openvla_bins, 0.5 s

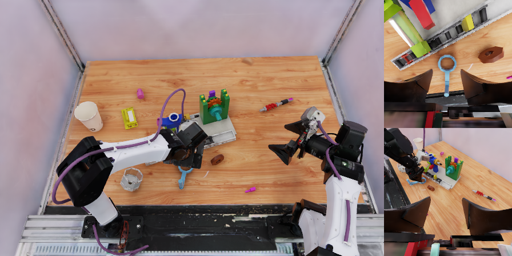R 272 25 833, -74 -42 52, 64 -68 36, 85. L -26 121 979, 10 11 99, 98 14 -12, 76. Camera 955, -4 -51 -86

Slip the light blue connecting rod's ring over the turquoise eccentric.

128 128 128 128 128 128 255 130 133 139 128 128 128 225
